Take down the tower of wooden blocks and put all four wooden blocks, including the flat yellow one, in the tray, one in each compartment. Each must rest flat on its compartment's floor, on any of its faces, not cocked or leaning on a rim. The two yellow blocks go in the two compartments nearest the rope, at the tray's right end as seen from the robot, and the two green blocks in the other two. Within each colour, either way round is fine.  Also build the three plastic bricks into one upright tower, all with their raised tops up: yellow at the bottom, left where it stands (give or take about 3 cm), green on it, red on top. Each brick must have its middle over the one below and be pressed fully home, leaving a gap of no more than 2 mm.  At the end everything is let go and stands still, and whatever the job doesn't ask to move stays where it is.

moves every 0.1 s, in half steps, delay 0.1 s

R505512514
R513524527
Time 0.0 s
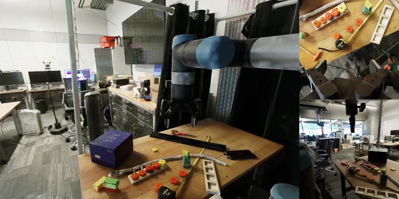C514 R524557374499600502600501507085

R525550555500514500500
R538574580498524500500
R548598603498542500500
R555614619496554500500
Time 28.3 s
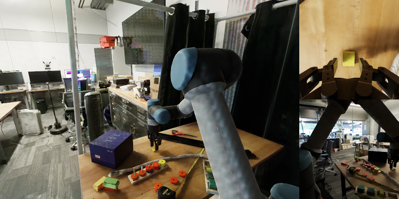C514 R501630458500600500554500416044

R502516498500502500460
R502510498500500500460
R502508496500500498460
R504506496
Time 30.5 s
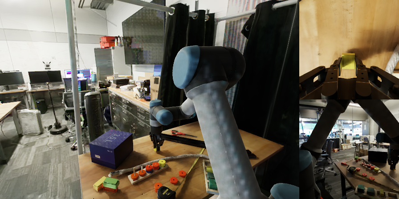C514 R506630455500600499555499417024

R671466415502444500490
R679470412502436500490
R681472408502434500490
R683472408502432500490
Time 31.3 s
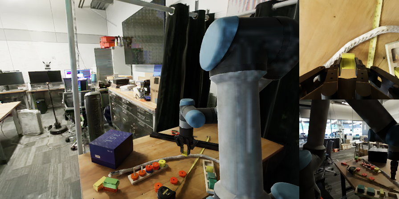C514 R547624434500600499589500454024

R653488422502456500490
R634496431502468500490
R597508449500482500490
R568514466500490500490
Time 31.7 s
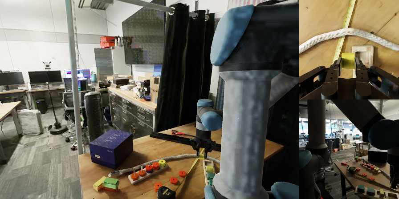C514 R565623425500600500596500471024

R541518480
R525518489
R514512497
R508508498
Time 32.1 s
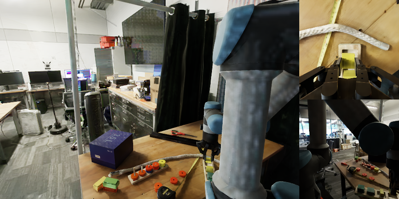C514 R572625421500600499597500476024

R504504500
hold
hold
hold
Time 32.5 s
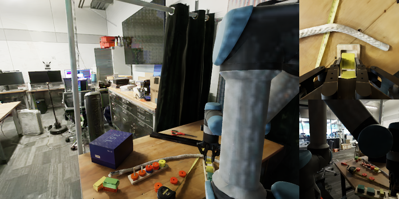C514 R573626421500600500597500476024

hold
R502506500
R502514500
R502520500
R502524500
R502520500
R500514500
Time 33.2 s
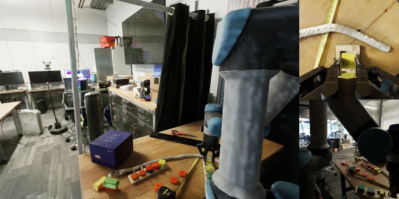C514 R573628421500600500597500476024

R500508500502500500515
R500504500502500500515
R500502500502500500515
R500500500500500500515
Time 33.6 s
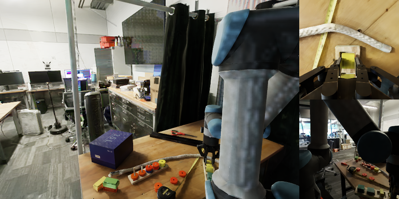C514 R573630421500600500597500476024

R500488500500500500515
R500474500
R500440502
R500406504
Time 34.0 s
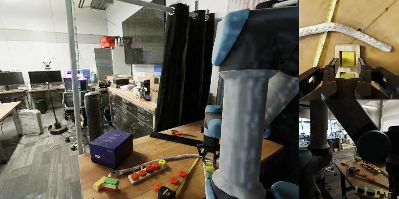C514 R573629420500600500597500476039

R500362504
R500330504
R500312504
R500306504
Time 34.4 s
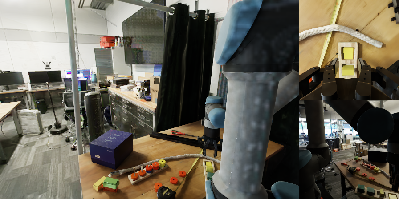C514 R573616421500600499597500476039

R500322502
R500340502
R500374502
R500402502
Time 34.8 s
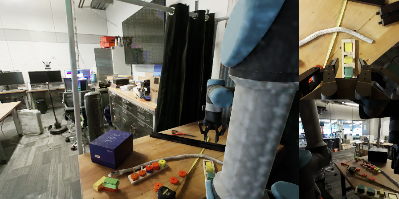C514 R573595421500600499597500476039

R500432502
R500456502
R500472502
R500482502
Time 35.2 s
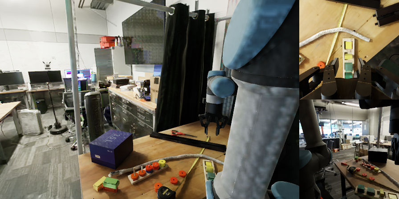C514 R573587421500600499597500476039

R500486502
R500490502
R500492502
hold
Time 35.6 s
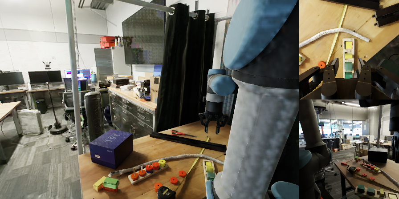C514 R573585421500600500597500476039

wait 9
R498504498
R498504498
R498504498
hold
hold
hold
hold
hold
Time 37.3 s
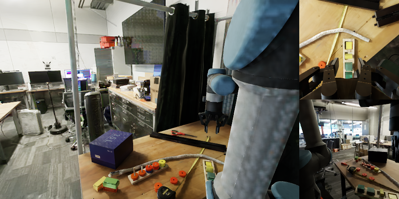C514 R573585421500600500597500476039

hold
R510482505500502500540
R520466507500504500540
R542424508498506500540
R560388509498508500540
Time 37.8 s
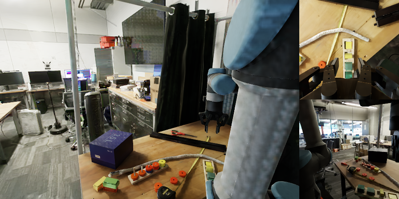C514 R574584421500600500597500475043

R578342496494504502534
R591308481492498504521
R591284453488488507507
R586272427483480509500
